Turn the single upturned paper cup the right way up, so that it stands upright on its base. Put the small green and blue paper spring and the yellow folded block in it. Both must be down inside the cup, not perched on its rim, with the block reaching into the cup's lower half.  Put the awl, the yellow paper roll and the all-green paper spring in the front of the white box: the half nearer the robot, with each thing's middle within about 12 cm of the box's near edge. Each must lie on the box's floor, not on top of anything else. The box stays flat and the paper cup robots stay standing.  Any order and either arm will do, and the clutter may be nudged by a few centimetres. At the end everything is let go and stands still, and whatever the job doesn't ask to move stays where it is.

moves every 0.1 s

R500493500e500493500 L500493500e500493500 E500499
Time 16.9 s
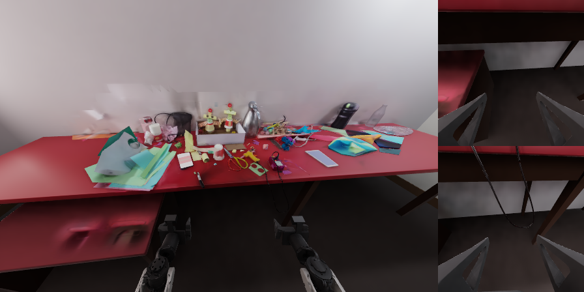C534 R580658329502536593600497500089e575645169 L452656327499537593600499501089e460646169 E500533

R502486499e500486499 L501487500e500486500
R502480499e500480499 L501481500e500480500
R501478499e500478500 L501479500e500478500
R501477499e501477500 L501479500e501477500
R502477500e501477500 L501478500e501477500
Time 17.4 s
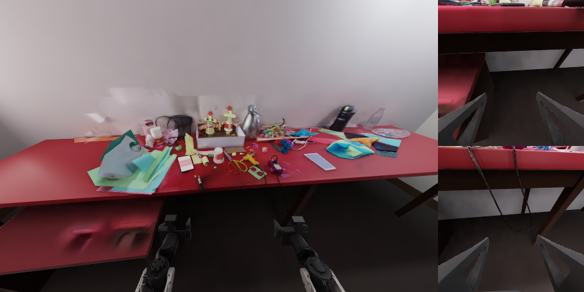C533 R580657327502536593600497499089e574645168 L452655327500537593600499500089e459646168 E500533

R502477500e500477500 L500478500e500477500
R501477500e500477500 L500479500e500477500
R501477499e500477499 L500479500e500478500
R501477499e501477499 L500479500e500478500
R501477499e500477500 L500479500e500478500
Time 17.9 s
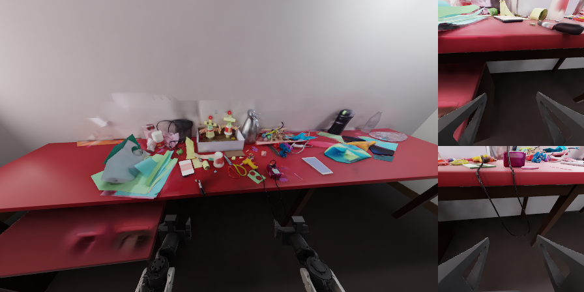C532 R581657330502536593600497499089e575644170 L454655329500537593600499500089e460645170 E500533

R501477500e500477500 L500478500e500477500
R502477500e500477500 L500479500e500477500
R502477500e501477500 L500478500e500477500
R501477499e501477499 L500478500e500478500
R501477499e500477499 L501478500e500478500
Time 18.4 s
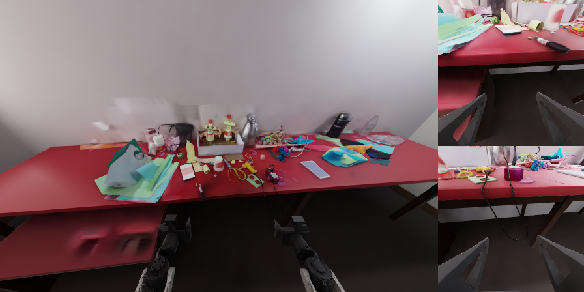C534 R576661326503536593600497498089e568649167 L449659327501537593600499499089e454649168 E500533

R501477499e500477500 L501479500e500478500
R502477500e500477500 L501478500e500477500
R502477500e500477500 L501478500e500477500
R502477500e500477500 L501478500e500477500
R501477499e500477499 L500478500e500478500
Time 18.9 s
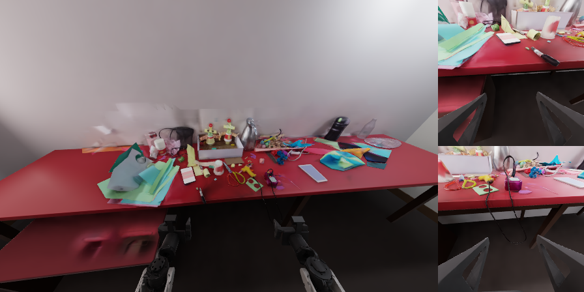C533 R581658326504536593600497498089e572646167 L453656327501537593600499499089e458646169 E500533

R501477499e501477499 L500477500e501478500
R501477500e501478500 L500478500e500478500
R501477500e500477500 L500478500e500477500
R501477499e500477500 L500478499e500477500
R501477499e500477499 L500477499e500477500
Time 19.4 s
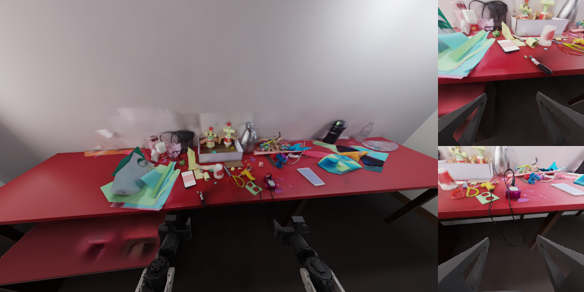C533 R579657325502536593600497499089e573645166 L452655324500537593600499500089e458645165 E500533

R501477500e500478500 L500477500e500478500
R501477500e500477500 L500477500e500478500
R501477500e500477500 L500478500e500477500
R501477500e500477500 L500478500e500477500
R501477500e500477500 L500478500e500477500
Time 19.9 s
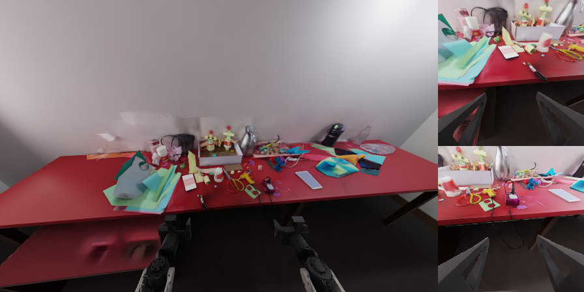C533 R582660329502536593600497499089e575648170 L454658329500537593600499500089e461649170 E500533

R501477499e501477499 L500478500e500478500
R502477499e501477499 L500477500e500478500
R501478500e500477500 L500477500e500478500
R500477500e500477500 L500477500e500477500
R501477500e500477500 L500478500e500477500
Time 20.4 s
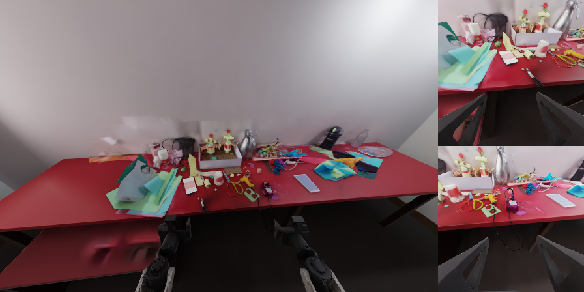C533 R579660325503536593600497499089e572648166 L452658325500537593600499500089e458648166 E500533

R501477500e500477500 L500478500e500478500
R501477500e500478500 L500477500e500478500
R501477499e500477499 L500477500e500478500
R501478499e500477499 L500478500e500477500
R501477500e500477500 L500478500e500477500
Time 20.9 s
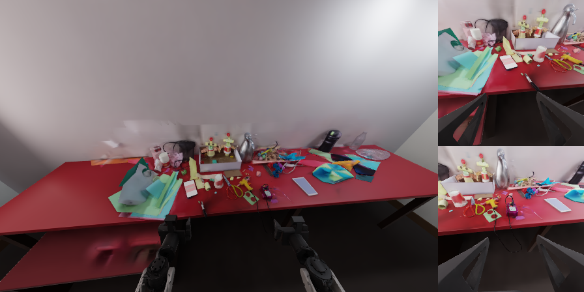C533 R581661328503536593600497498089e573649169 L454659329501537593600499499089e459649170 E500533

R501477500e500477500 L500477500e500477500
R501477500e500478500 L500477500e500478500
R501477500e500478500 L500478500e500478500
R501477500e500477500 L500478500e500478500
R501477500e500477500 L500478500e500477500
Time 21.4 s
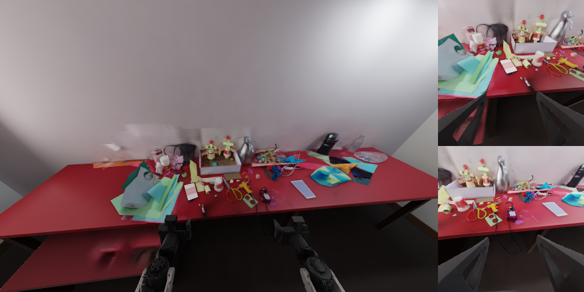C534 R581660327502536593600497499089e576648168 L454658326500537593600499501089e461649167 E500533

R501477500e500477500 L500477500e500477500
R500477500e500477500 L500477500e500477500
R500478499e500477499 L500478500e500477500
R500478499e500477499 L500477500e500478500
R500477500e500478500 L500477500e500478500
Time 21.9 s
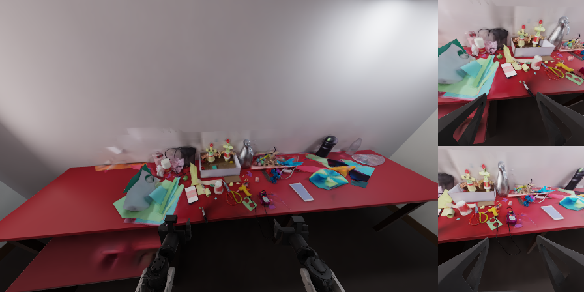C533 R581658326503536593600497498089e574646167 L454656327501537593600499500089e459646168 E500533

R500477500e500478500 L500478500e500477500
R500477500e500477500 L500478500e500477500
R500477500e500477500 L500477500e500477500
R500477500e500477500 L500477500e500477500
R500477500e500478500 L500478500e500477500
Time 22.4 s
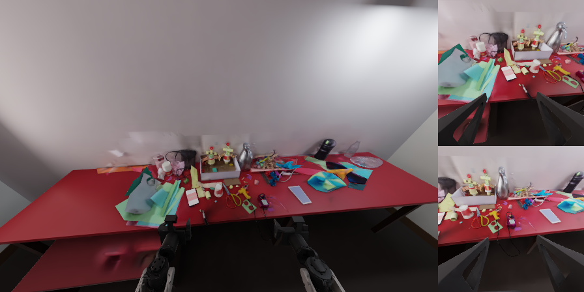C533 R580658327502536593600497499089e574646168 L452656326500537593600499501089e460646168 E500533

R500477500e500478500 L500478499e500477500
R500483500e500484500 L500484500e500483500
R500490500e500490500 L500490500e500491500
R500496500e500495500 L500496500e500496500
Re500497500 Le500497500
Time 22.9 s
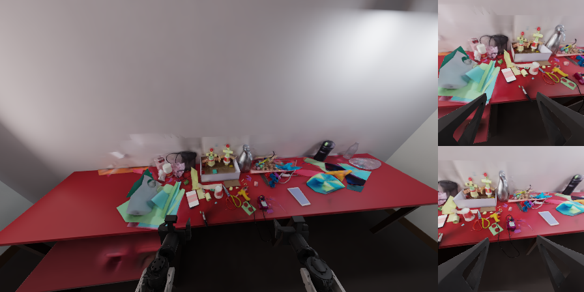C533 R581656326502536593600497499089e575645167 L453655325500537593600499501089e461645166 E500533

Re500497500 Le500497500
Re500497500 Le500497500
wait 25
B505501499
B510502499
B515503500
B518504500
B519504500
B519505500
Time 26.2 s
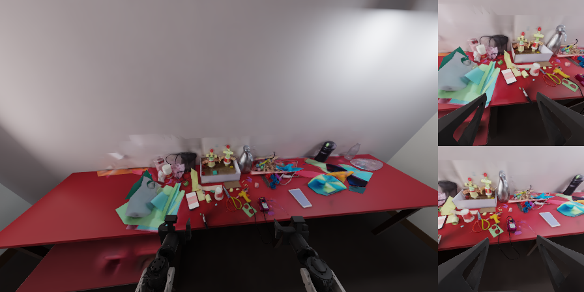C533 R580661322503536593600497499089e574649163 L453659322500537593600499500089e459650163 E500533

B520505500
B520505500
B520505500
B520505500
B519505500
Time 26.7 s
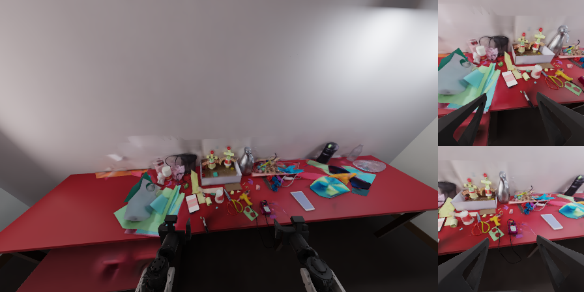C534 R581660324503536593600497498089e573649165 L453659325501537593600499499089e458649166 E500533

B519505500
B519505500
B520504500
B520504500
B520505500
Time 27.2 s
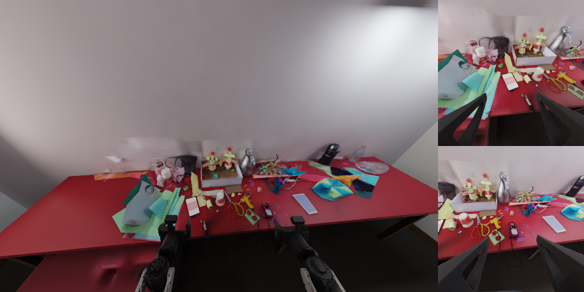C533 R580659328503536593600497499089e573648169 L453658328500537593600499500089e459648169 E500533

B520505500
B519505500
B519505500
B519505500
B520505500
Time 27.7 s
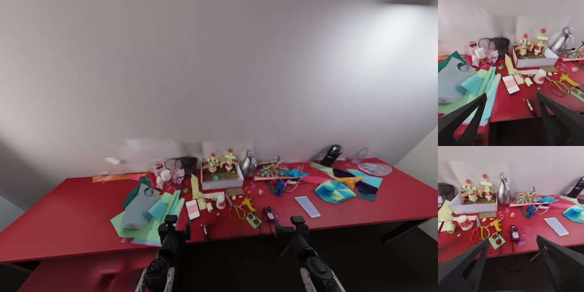C533 R580658329502536593600497499089e574646169 L453657328500537593600499500089e460647169 E500533

B520505500
B520505500
B520505500
B519505500
B519505500
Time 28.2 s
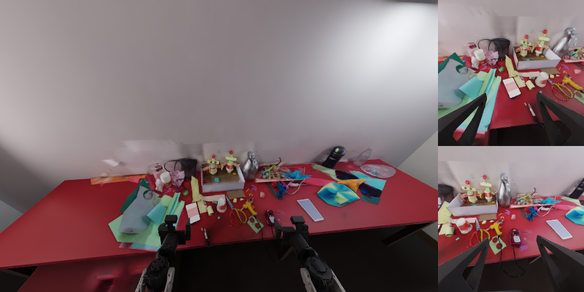C533 R583657323502536593600497499089e577646164 L456656322500537593600499500089e463646164 E500533

B519505500
B520505500
B520505500
B520504500
B520504500
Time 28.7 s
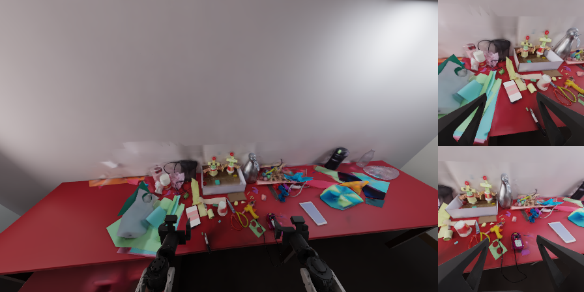C533 R585659330502536593600497499089e579648171 L458658330500537593600499500089e464648171 E500533

B519505500
B519505500
B519505500
B520505500
B520505500
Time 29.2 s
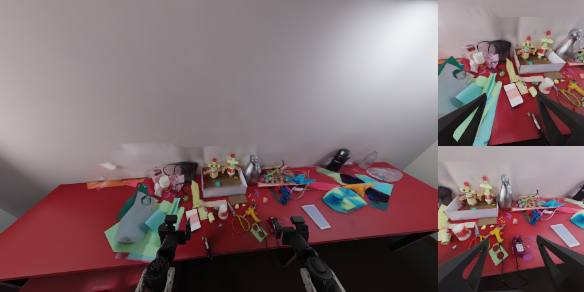C534 R580662326502536593600497499089e574650167 L453661326500537593600499500089e459651167 E500533

B520505500
B520505500
B520505500
B519505500
B519505500
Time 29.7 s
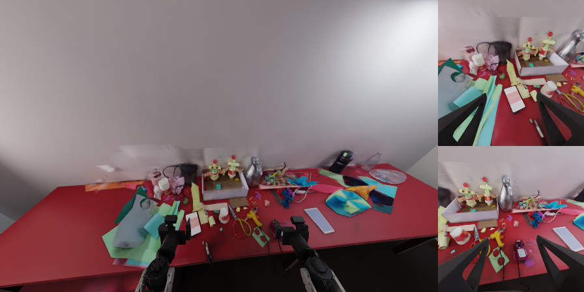C533 R578658326503536593600497498089e571647167 L451657326501537593600499500089e457647168 E500533

B519505500
B519505500
B520505500
B520505500
B520505500
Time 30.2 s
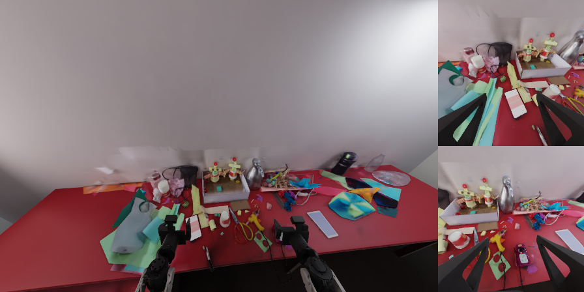C534 R578659328503536593600497498089e571647168 L451657328501537593600499500089e457648169 E500533

B520504500
B520504500
B519504500
B519505500
B519505500
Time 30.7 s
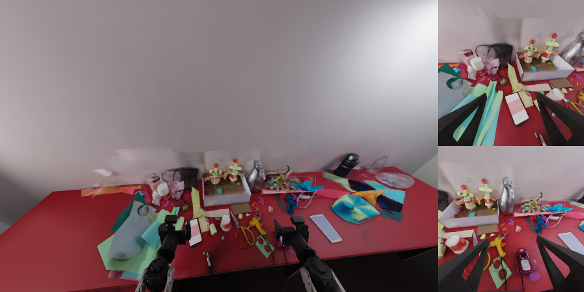C533 R579660326502536593600497499089e573649167 L452659326500537593600499500089e459649167 E500533

B519505500
B520505500
B520505500
B520505500
B520505500
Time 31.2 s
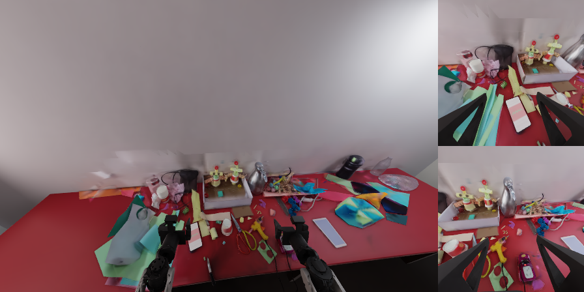C533 R582659332502536593600497499089e575648173 L455658332500537593600499500089e461648173 E500533

B520505500
B519505500
B519505500
B519505500
B520505500
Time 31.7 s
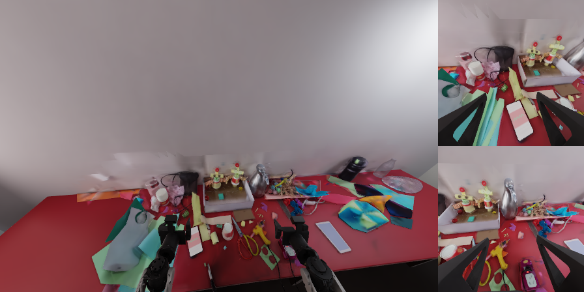C533 R581659328502536593600497500089e576647169 L454657327500537593600499501089e462648168 E500533

B520505500
B520505500
B520505500
B519505500
B519505500
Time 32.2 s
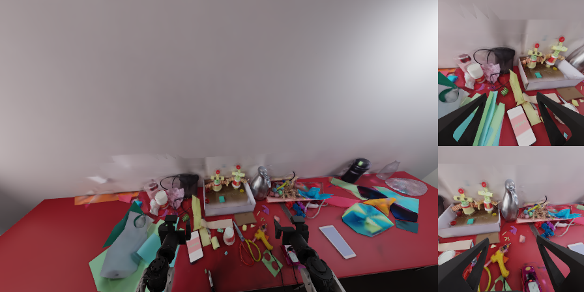C534 R580659326503536593600497499089e573648167 L452658326500537593600499500089e459648168 E500533

B519505500
B520505500
B520505500
B520505500
B520505500
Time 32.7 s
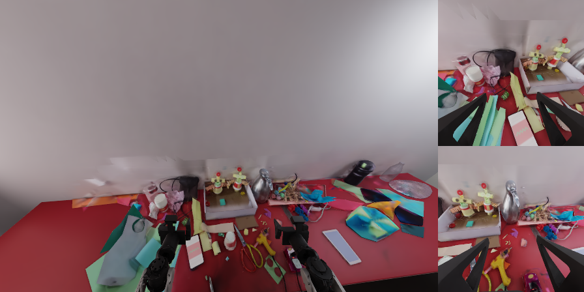C534 R580660327502536593600497499089e573649168 L452659327500537593600499500089e459649168 E500533

B519504500
B519504500
B519505500
B520505500
B520505500
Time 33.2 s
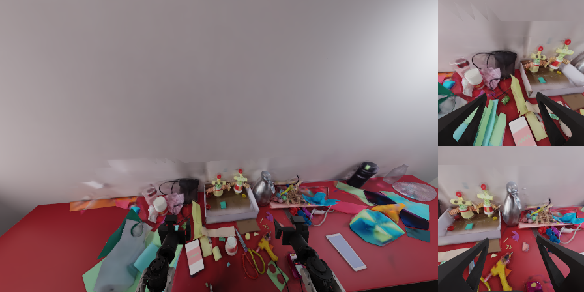C533 R578660327503536593600497498089e570648167 L451659327501537593600499499089e456649168 E500533

B515504500
B510503500
B505502500
hold
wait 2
L507502499498506501500
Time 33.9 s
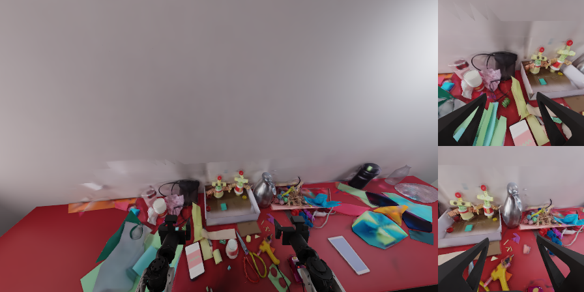C533 R582659328502536593600497499089e576647169 L454658327500537593600499501089e461648169 E500533

L515506498497512502500
L522510497495518504500
L517509497496515504500
L518510498495517504500
L514507499496514503500
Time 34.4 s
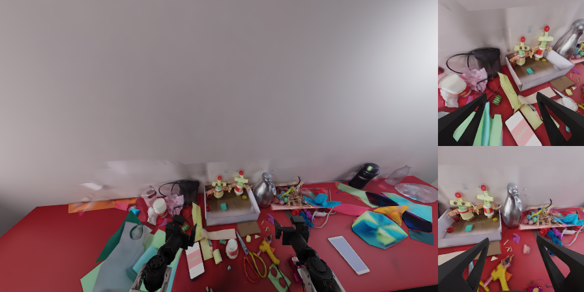C533 R582659328502536593600497499089e576647169 L465662326524545586596502472089e444647171 E500533

L523511497494521504500
L529515496493527506500
L538520494491534509500e431490543
L536520495491536512500e429487557
L538521495491538515500e431485569
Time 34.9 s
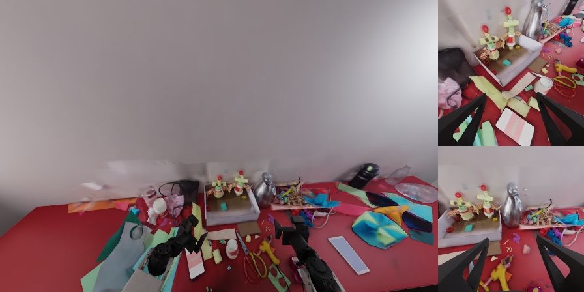C533 R582659328502536593600497499089e576647169 L481669323552557564576504435089e423644183 E500533

L540524495490540518500e436483581
L538524496492540522500e445482590
L537525497493541526500e454481599
L539526496493543530500e465479607
L541528495494546534500e475478616
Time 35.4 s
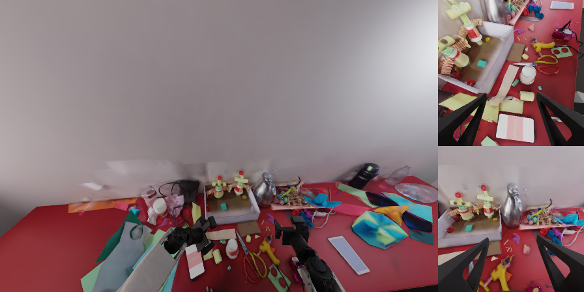C533 R582659328502536593600497499089e576647169 L496676320560571536543508410089e408641207 E500533

L541530495495548540500e486476625
L542533495496551545500e497474635
L543535495497554550500e510472643
L544537495499557555500e524470650
L543537497500558558500e536469652
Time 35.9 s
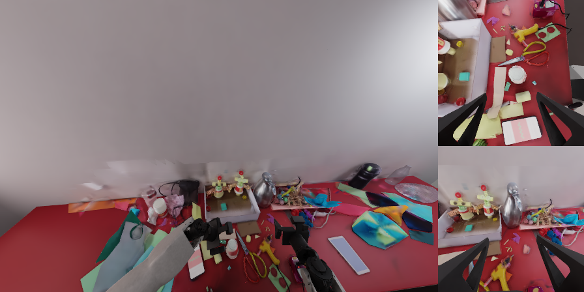C533 R582659328502536593600497499089e576647169 L509683317552584515511511401089e408640227 E500533

L542538498501560560500e547467653
L538534500502556558500e552467644
L532531503503553556500e554466635
L524527506504547552500e551466622
L516522510505541547500e546466608
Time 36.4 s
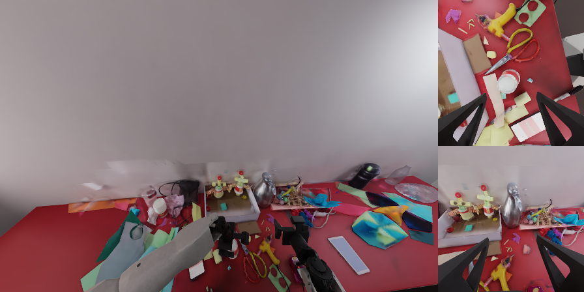C533 R582659328502536593600497499089e576647169 L520690313532595500478508403089e415638248 E500533

L509516513506534540500e539469591
L503510515506527533500e531472574
L499505516506520526500e524476558
L498500516505514518500e517481541
L498496514504507510500e510487524
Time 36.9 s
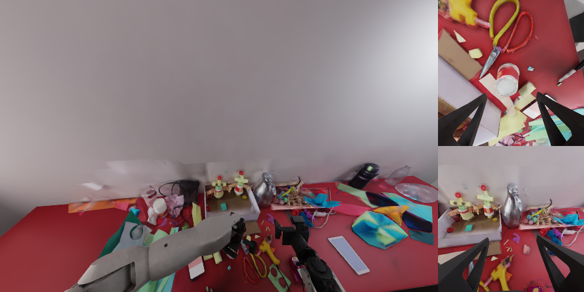C533 R582659328502536593600497499089e576647169 L521694314502600499452500413089e423632267 E500533

L501494511502502502500
L499497505
hold
hold
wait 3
L498510499
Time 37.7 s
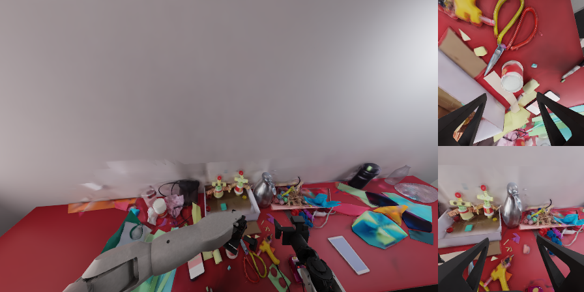C533 R582659328502536593600497499089e576647169 L522693317501600501451501413089e424631269 E500533

L496520499500500501500
L496529497
L498532496
L501524497
L503515496
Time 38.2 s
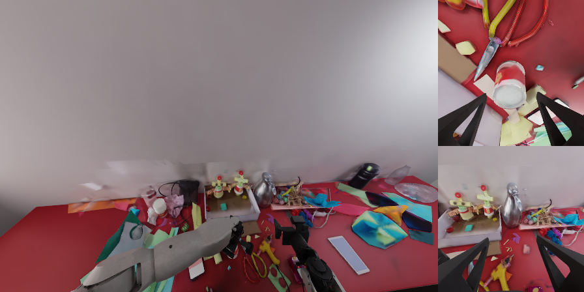C533 R582659328502536593600497499089e576647169 L519707317499600500451500413089e425634266 E500533

L503510498
L503508500
L502505499500500500495
L501501498500500500495
L502498499500500500492
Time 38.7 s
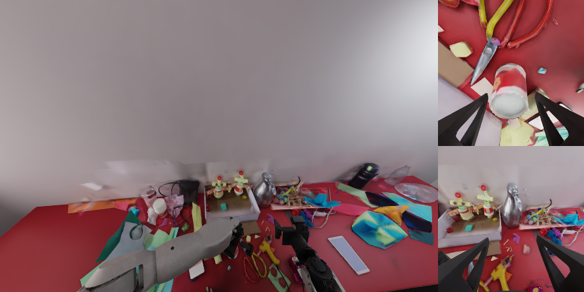C533 R582659328502536593600497499089e576647169 L519710317500600500451500413084e426635265 E500533

L502498499500500500492
L502498499500500500492
L502498500500500500492
L502498500500500500492
L501498500501500500492
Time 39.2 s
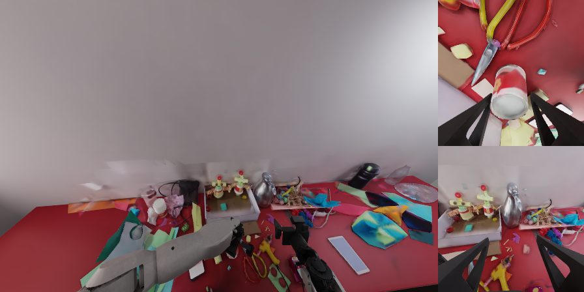C533 R582659328502536593600497499089e576647169 L520709316500600500451500413066e427635265 E500533

L500499500500500500492
L499499500500500500492
L500498501500500500492
L500498501500500500495
L500498500500500500495
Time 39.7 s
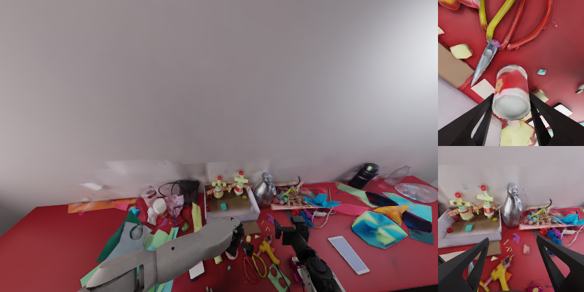C533 R582659328502536593600497499089e577647169 L520710316500600500451500413060e426635264 E500533

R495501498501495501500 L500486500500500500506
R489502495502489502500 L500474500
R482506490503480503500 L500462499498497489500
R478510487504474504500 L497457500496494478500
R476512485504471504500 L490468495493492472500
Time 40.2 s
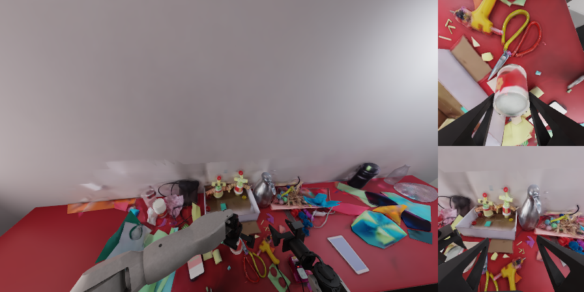C533 R572661324470529591595503531089e589644167 L522692318522598498456508410057e420634261 E500533

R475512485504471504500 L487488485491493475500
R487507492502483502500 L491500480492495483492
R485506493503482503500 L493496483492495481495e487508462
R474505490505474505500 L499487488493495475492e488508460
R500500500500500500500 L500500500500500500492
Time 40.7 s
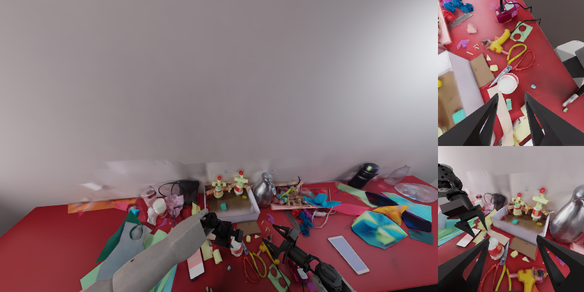C533 R561666319437522574577506564089e606642170 L518688314553584492468511406044e411637245 E500533

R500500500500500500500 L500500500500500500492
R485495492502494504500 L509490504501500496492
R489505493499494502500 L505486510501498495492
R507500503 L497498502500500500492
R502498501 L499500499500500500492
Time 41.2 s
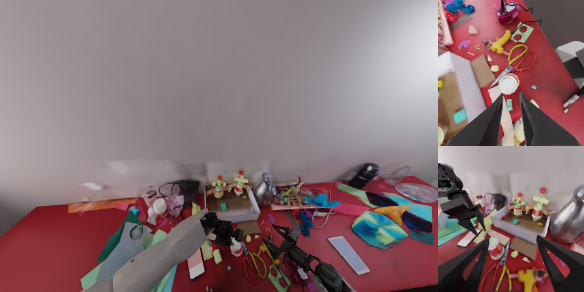C533 R560665317434520573575508566089e606641170 L521687315555583493468513406028e411637244 E500533

L499500499500500501492
L499500499500500500492
L500500499500500500492
L499500499500500500492
L500499500500500500493
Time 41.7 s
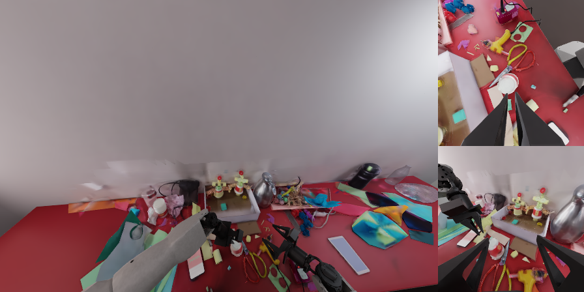C533 R560665317434520573575508566089e606641170 L520687314555583492468513406013e411637244 E500533

L500499500500500500495
L500499500500500500495
L500498500500500500495
hold
hold
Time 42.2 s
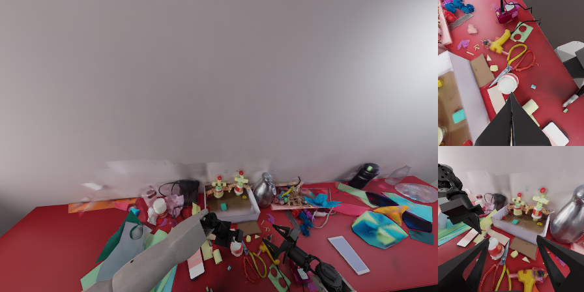C533 R560665317434520573575508566089e607641171 L520687314555583492468513406000e412637245 E500533

hold
R502500498501496501500 L502501501501502506540
R504501496502491501500 L505503503503503512540
R510504493503482503500 L510504508505505521540
R515504492505476504500 L514500514507506522540
R515503499504486501500 L514496515506505517540
